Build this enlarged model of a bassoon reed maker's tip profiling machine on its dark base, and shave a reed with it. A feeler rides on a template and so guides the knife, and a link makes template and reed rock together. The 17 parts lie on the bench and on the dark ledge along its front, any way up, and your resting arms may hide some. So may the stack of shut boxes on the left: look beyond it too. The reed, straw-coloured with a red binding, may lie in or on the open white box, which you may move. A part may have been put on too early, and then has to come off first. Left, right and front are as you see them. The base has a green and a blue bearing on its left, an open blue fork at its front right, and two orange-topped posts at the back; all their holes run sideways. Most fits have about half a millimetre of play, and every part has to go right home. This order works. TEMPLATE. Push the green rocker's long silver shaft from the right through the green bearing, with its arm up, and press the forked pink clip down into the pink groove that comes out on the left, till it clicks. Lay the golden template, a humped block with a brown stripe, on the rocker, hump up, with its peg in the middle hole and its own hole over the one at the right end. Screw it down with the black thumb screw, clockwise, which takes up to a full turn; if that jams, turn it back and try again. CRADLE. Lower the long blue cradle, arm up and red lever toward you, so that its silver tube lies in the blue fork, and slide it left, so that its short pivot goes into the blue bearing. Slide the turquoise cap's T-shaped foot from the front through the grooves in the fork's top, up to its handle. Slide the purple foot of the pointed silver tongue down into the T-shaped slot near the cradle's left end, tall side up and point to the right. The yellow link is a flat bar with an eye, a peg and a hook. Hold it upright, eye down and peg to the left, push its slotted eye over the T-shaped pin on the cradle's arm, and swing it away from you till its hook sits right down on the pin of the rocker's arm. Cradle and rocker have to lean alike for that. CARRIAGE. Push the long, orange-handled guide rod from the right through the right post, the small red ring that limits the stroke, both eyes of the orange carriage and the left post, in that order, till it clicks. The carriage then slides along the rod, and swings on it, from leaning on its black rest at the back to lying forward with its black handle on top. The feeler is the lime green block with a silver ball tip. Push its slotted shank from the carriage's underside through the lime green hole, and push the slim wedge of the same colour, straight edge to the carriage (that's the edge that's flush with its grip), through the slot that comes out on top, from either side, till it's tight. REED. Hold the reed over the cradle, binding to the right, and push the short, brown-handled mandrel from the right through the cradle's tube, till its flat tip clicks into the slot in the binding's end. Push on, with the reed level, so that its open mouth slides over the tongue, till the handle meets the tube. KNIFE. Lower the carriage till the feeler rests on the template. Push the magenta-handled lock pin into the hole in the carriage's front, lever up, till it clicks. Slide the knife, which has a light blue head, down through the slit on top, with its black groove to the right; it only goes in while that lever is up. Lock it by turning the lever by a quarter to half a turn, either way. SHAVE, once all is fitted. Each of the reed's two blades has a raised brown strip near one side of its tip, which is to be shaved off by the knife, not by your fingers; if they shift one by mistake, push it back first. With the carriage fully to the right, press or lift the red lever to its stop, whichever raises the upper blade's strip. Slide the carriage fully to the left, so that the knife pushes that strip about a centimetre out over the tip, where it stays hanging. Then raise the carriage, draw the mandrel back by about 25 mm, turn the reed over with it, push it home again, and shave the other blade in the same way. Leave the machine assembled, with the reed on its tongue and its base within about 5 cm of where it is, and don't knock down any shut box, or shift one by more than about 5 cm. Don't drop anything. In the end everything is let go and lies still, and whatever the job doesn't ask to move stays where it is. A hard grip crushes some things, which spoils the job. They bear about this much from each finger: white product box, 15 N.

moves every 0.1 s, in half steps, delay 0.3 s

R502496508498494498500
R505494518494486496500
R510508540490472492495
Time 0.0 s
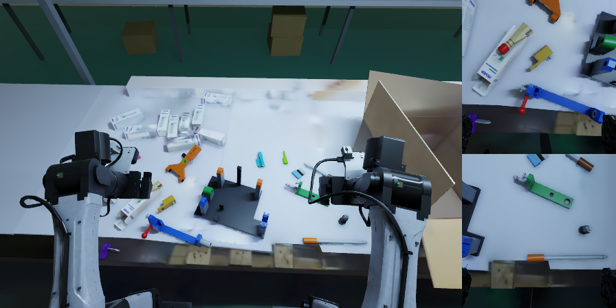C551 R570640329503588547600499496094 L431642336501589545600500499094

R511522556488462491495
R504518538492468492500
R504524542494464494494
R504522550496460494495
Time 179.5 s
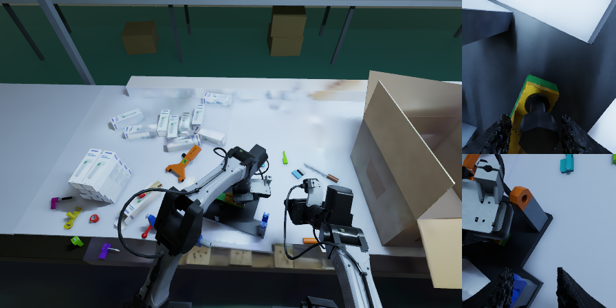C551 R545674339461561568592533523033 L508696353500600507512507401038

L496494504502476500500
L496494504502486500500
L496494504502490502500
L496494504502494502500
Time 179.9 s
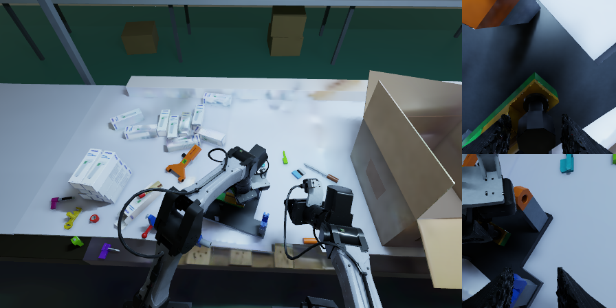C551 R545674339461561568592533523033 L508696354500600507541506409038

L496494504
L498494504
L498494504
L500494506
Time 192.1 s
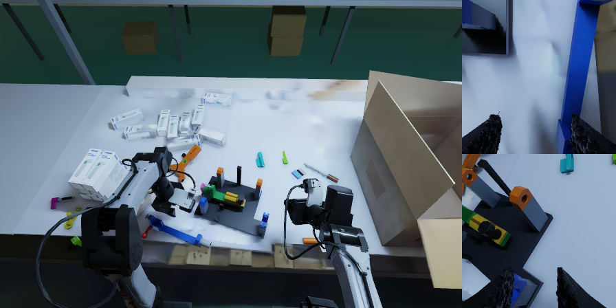C551 R545674339461561568592533523033 L449694341517598492471497404052

L493510484510510492500
L499510486510508494500
L501510486510508494500
L502508490510506496500
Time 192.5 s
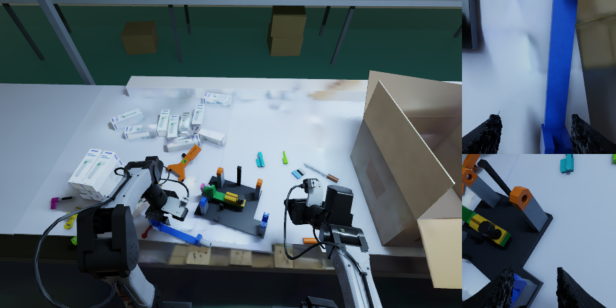C551 R545674339461561568592533523033 L445699336520597489468496405052

L500506492510504496500
L502506490508504496500
L501506488508504496500
L502504490508504496500
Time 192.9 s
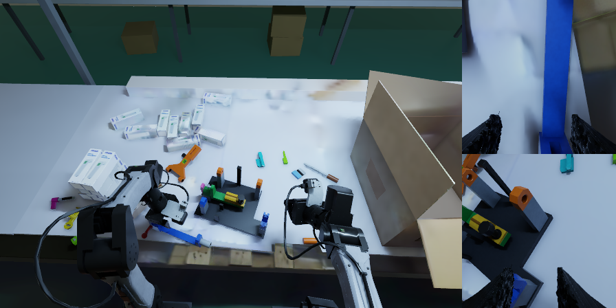C551 R545674339461561568592533523033 L445703335522597489466497406052

L500500490508502498500
L500494492508502498500
L500492492506502498500
L500492492506502498500
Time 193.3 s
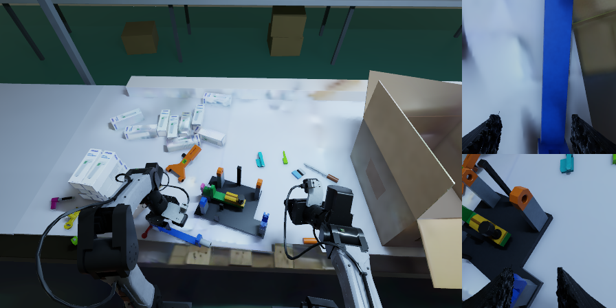C551 R545674339461561568592533523033 L445705334522597489465497406052

L500492492506502498500
L500492492506502498500
L500492496
hold
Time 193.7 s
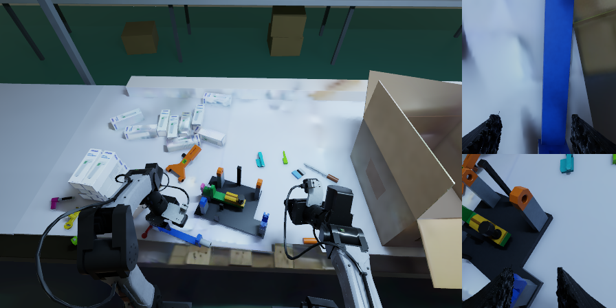C551 R545674339461561568592533523033 L445705334522597490465498406052

hold
hold
hold
L498502494
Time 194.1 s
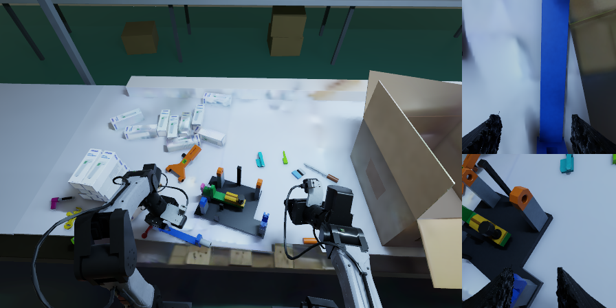C551 R545674339461561568592533523033 L445704333523597492464501407052

L495504488
L493504484
L493500484
L493500486
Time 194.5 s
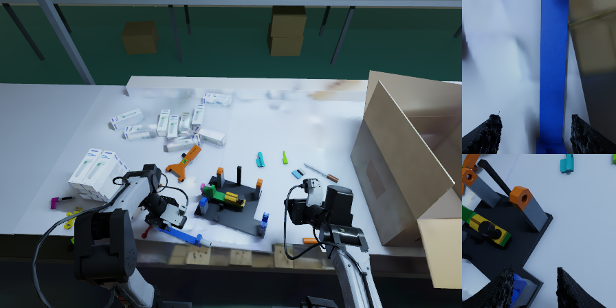C551 R545674339461561568592533523033 L445704333523597492464501407052

L496498490
L498500494
hold
hold
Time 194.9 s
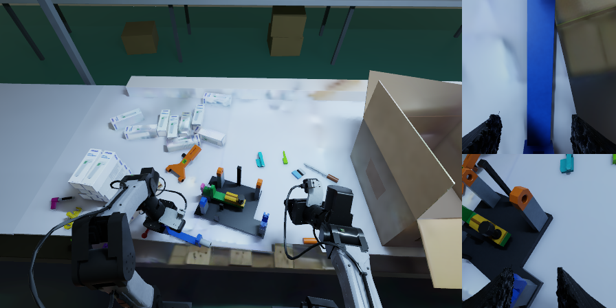C551 R545674339461561568592533523033 L444705330524597491464500407052

hold
L502510500
L504520500
L506530498
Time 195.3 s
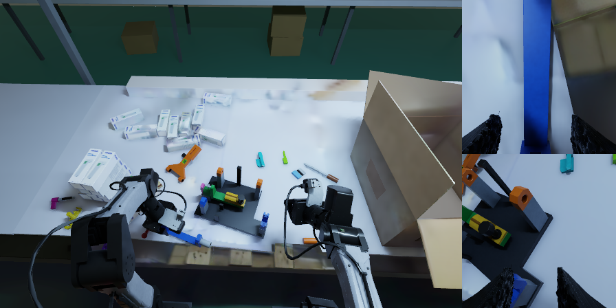C551 R545674339461561568592533523033 L444705329524597492464501407052

L508534500
L508528504
L508526504
L508524504
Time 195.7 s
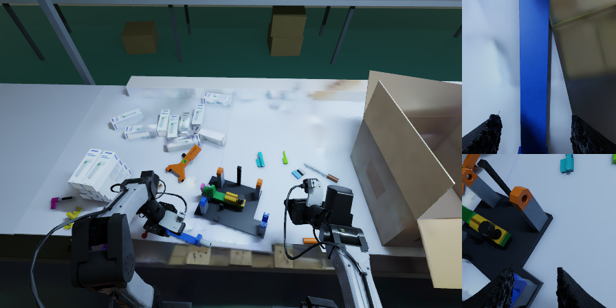C551 R545674339461561568592533523033 L444707329524597492464501407052

L510528500
L510526500
L510528498
L510532498
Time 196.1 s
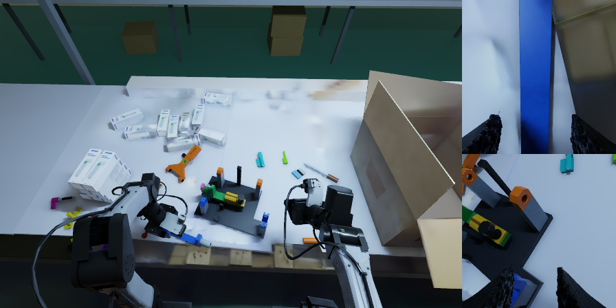C551 R545674339461561568592533523033 L444710329523597494464503407052

L510532496494498500500
L510526496492498500500
L508520496494498500500
L508518498492498500500
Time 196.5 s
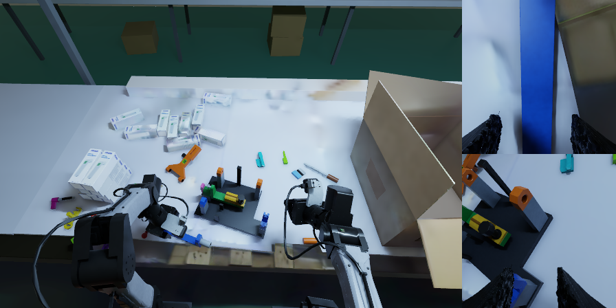C551 R545674339461561568592533523033 L445712329523597495463504407052

L506518496492498500500
L506518496492498500500
L504512496494498500500
L502506498
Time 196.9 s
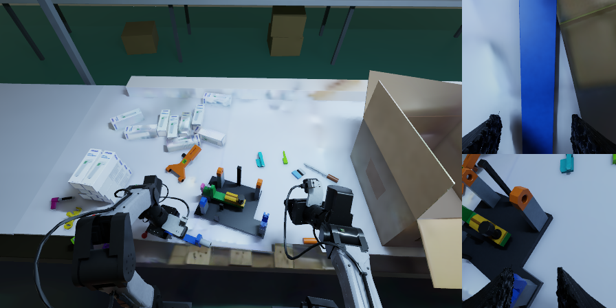C551 R545674339461561568592533523033 L445713329523597495463504407052

hold
L500502500498498500460
L500502500498500500460
L500500500500500500467
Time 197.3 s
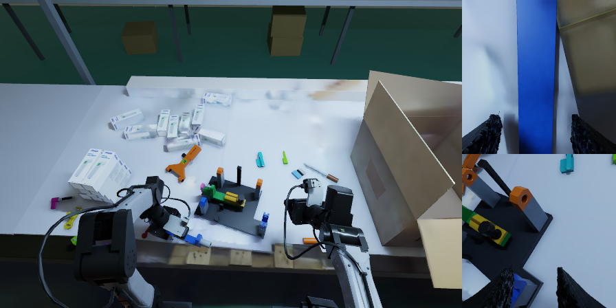C551 R545674339461561568592533523033 L446714329523597493464502407052

L500500500500500500477
L500500500500500500477
L500500500500500500477
hold
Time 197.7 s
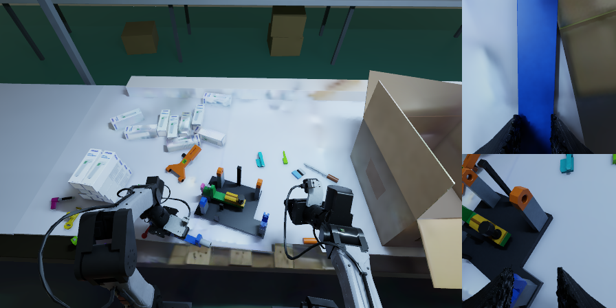C551 R545674339461561568592533523033 L446715329523597493465501407023

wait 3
R510478490 L500484500
R517456477 L500468500
R511426471507494488500 L500438500
R498404468517488475500 L500408502
R485410471522482465500 L517394515
R483432475520484459500 L531388523
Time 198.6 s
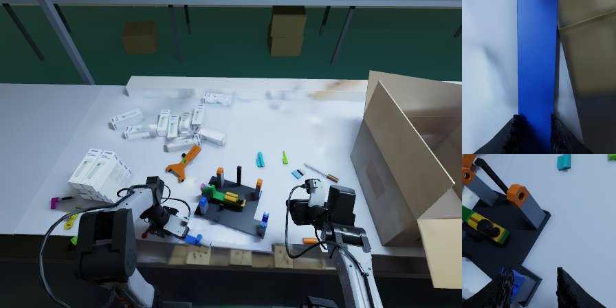C551 R547672338462563568592533521033 L446714328524597492465501407023

R485448481518486457500 L545400522
R491452486520490455500 L549412516
R500452490522494461500 L549426510494494500490
R504452492520496465500 L546436506492494500490
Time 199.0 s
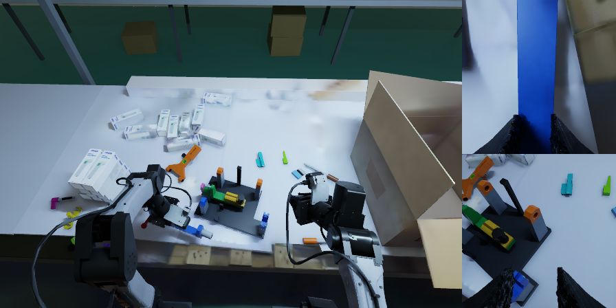C551 R544657335464559573593517532033 L449702334523597494463503407023

R508464496515500475500 L546446504492494498490
R508474498509502484500 L546452504492494498490
R510484498505502488500 L548454504492494498490
R508484496506502492500 L552456505494494498490
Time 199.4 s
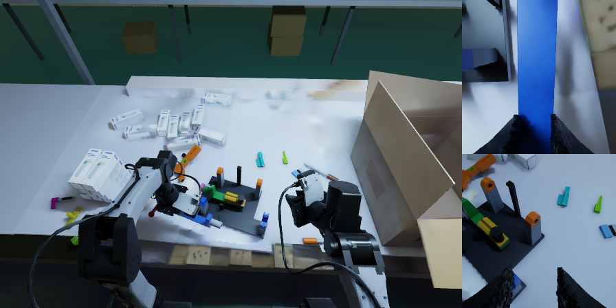C551 R542652334469557576592499539033 L457692339522597495463504407023

R506484496506502494500 L556462505496494498490
R506482498506502494500 L560466503496492498490
R504484498504502496500 L562474503496492498490
R502488500 L562480505496492498490
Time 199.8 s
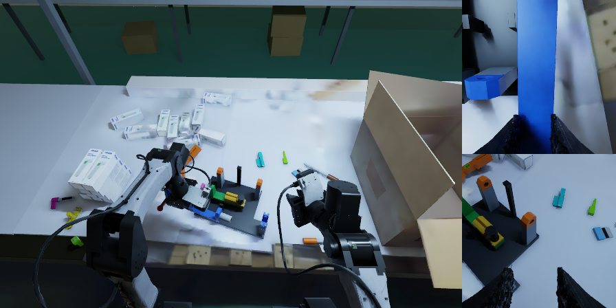C551 R543651334471558576592495539033 L465687341521597494463502407023

L562486503496494498490
L562492503498494496490
L562496503498494496490
L562498505500494496490
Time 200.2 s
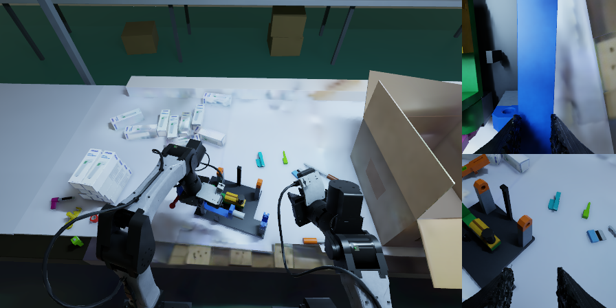C551 R543649334473557578592492538033 L476685342521598493464501407023

L565500511504494494490
L567500513506494494490
L549496516508494492490
L545494518508494492490
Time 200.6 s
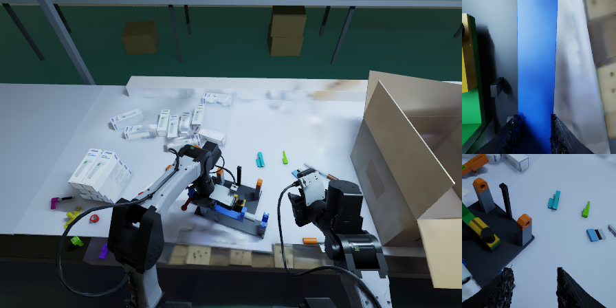C551 R543649334473557578592492537033 L485687340519597489464497407023

L541494518508494492490
L537494518508496492490
L537496516508498492490
L535494516508498492490
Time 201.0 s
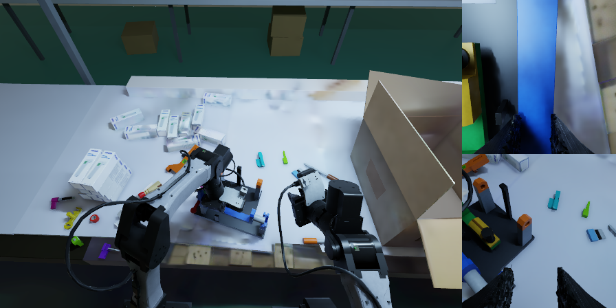C551 R543649334473557578592492537033 L491690340520597489465497406023

L533494516508498492490
L527494515506498492490
L521496515506498492490
L517498515506498492490
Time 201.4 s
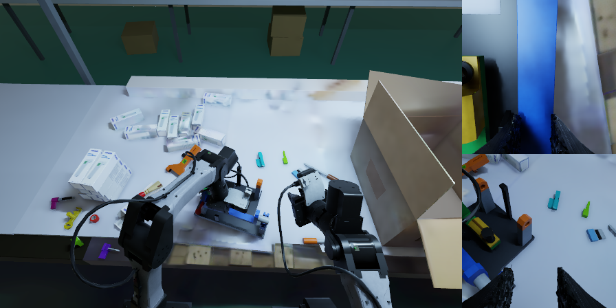C551 R543649334473557578592492537033 L495691339520597490466497406023

L517504513506498494490
L515508511504500494490
L512506507504500496490
L510504506
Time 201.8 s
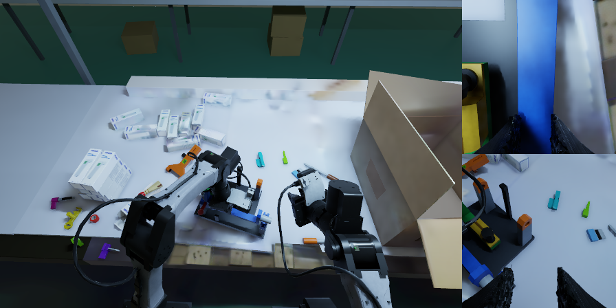C551 R543649334473557578592492537033 L497692340521597491467498406023

L508500506
L506500506
L506500506
L504498506
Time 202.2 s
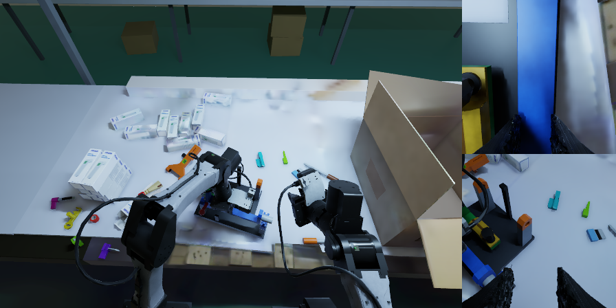C551 R543649334473557578592492537033 L498693340521597491467499406023

L504496504
L502496502
hold
hold
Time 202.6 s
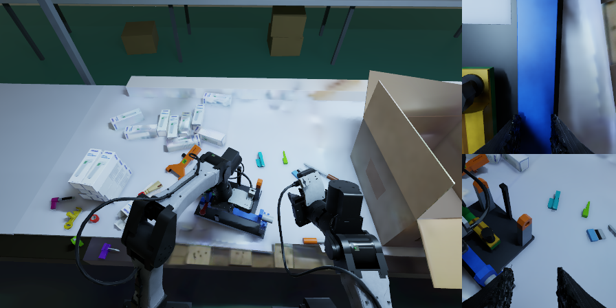C551 R543649334473557578592492537033 L498693341522597492467500406023

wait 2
L498500502500500498490
L496502502
L496508502
L498512500
L498514502
L500514502
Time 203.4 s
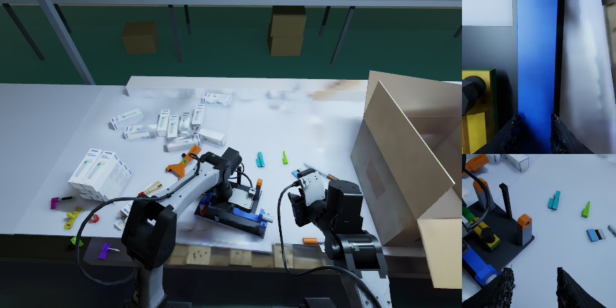C551 R543649334473557578592492537033 L499694341523597492467500406023

L500518504
L500524504
L500520504
L500520506
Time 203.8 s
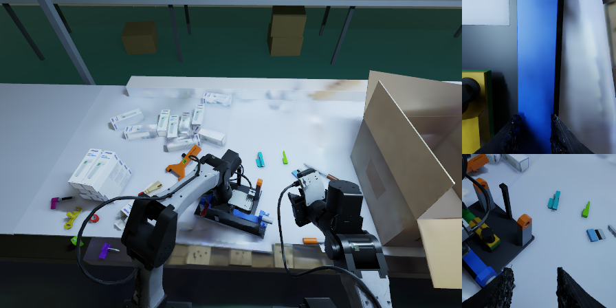C551 R543649334473557578592492537033 L498696341523597492467500406023

L500520506
L500524504
L500524504
L500526504
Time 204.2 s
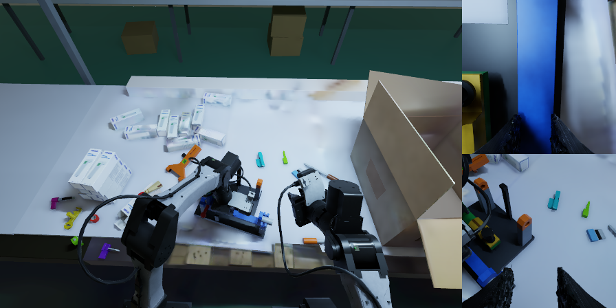C551 R543649334473557578592492537033 L498698341523597493467501406023

L500526504
L500522502
L500518502
L500512502
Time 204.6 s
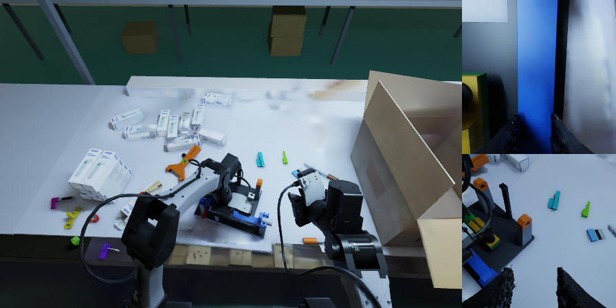C551 R543649334473557578592492537033 L499700341524597493467501405023

L500510502
L500510502
L500510502
L500508502
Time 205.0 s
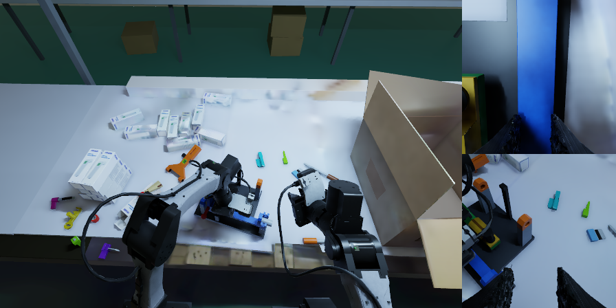C551 R543649334473557578592492537033 L499702341524597493467501405023

L500504502
hold
hold
hold
L496502502
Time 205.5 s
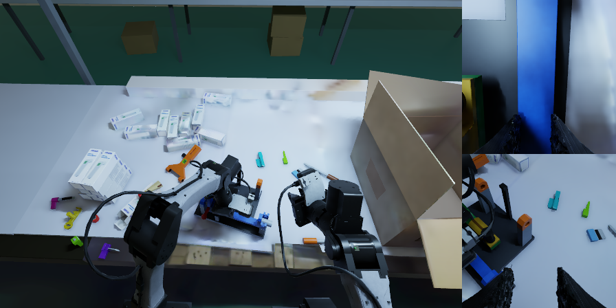C551 R543649334473557578592492537033 L499703341523597492467500406023

L494502504
L492502504
L490500504
L490500502
L490500502
L490500502
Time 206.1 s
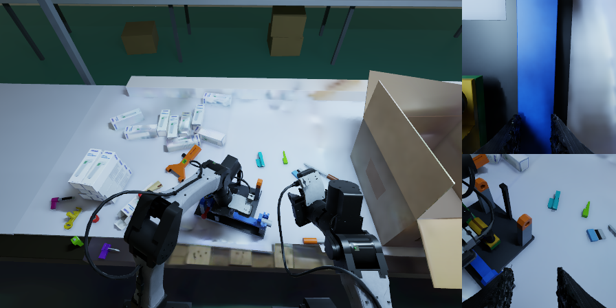C551 R543649334473557578592492537033 L499703341524597492466501406023

L490500502
L488500503
L488500503
L488500503
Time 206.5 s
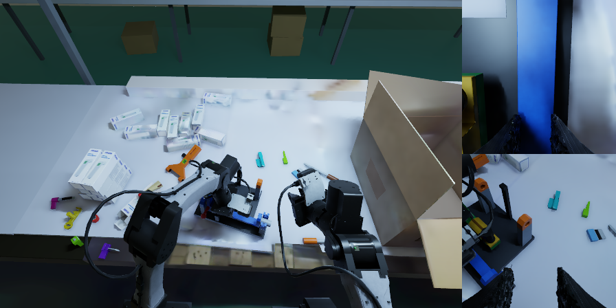C551 R543649334473557578592492537033 L498703342524597492466501406023

L486500503
L486500503
L486500505
L486500505
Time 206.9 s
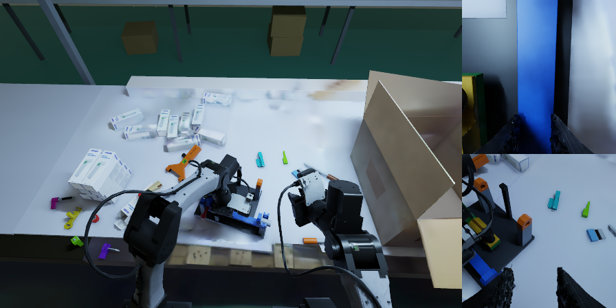C551 R543649334473557578592492537033 L498703342525597492466501406023

L486500503
L486500503
L486500503
L488500503
L488500503
L488500503
L490500502
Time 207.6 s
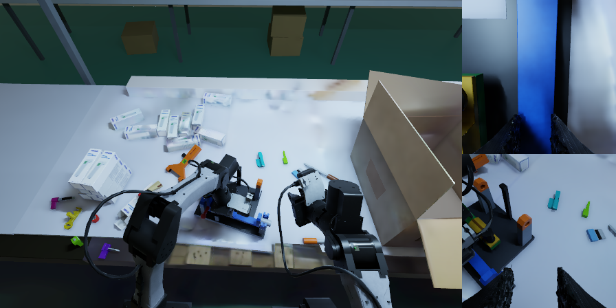C551 R543649334473557578592492537033 L498703342526596491466501406023

L490500502
L490500502
L490500502
L490500500
L490500500
L490500500
L490498500
L490498500
L496500500500500502490
L502500500500500498490
L508500500
L512502497498502498490
L514500497
L516500495500500498490
L516500495
L516500495
L516498493500500500490
L516498493
L514498493502498500490
L514498493
L512498493
L510498496
L508498498
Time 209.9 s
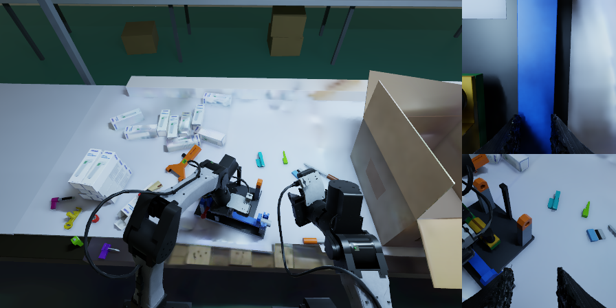C551 R543649334473557578592492537033 L498703342526596491466501406024

L506498498
L506498498
L506498498
L506496498
L506498498
L506498498
L506498498
L506498498
L506498498
L506498498
L504498500
L502498502
L502498502
